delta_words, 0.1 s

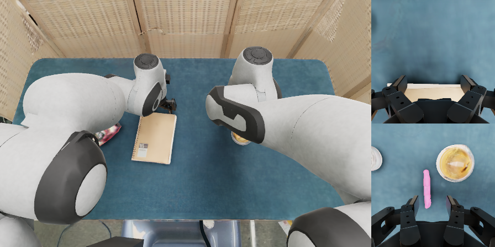R 167 747 347, -1 100 0, 8 0 -100, 45. L -113 835 398, 0 100 0, 99 0 -11, 85. Camera 851, 0 93 38, 100 0 0

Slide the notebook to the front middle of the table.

R right 0 tipaway 0 open 1 L left 2 down 1 near 18 ccw 1
